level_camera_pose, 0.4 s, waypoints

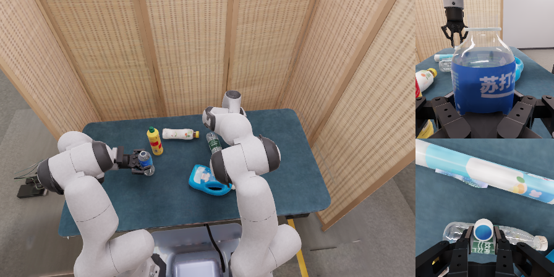R 104 1130 818, -5 100 3, 33 4 -94, 27. L -296 1131 643, 98 17 10, 10 2 -100, 52. Camera 1252, 0 82 57, 100 -1 0
R526783454495600503533504406027 L426783411598517510510502400052

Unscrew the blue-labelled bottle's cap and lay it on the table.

R527805460500600500528500404000 L427786412599515508508500400013
